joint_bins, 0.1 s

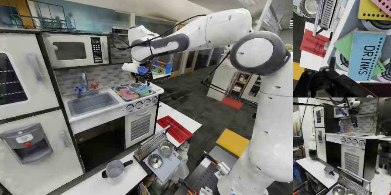R joints 3 17 9 -87 -19 106 84, 662 59 601, 9 -25 -96, 93 36 0, 87. Camera 79 524 907, 66 -58 -48, -63 -77 6

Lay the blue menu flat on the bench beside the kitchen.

129 130 128 129 127 128 129 253
